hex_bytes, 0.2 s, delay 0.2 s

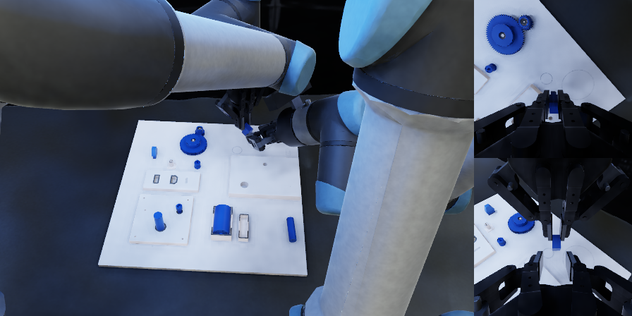R 62 625 618, -49 70 52, 73 0 69, 30. L 27 623 658, 6 100 -8, 72 1 69, 11. Camera 717, 2 75 66, 100 -2 0

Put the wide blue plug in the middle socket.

7FB8017FE800800800A4E800800800800800800FE9
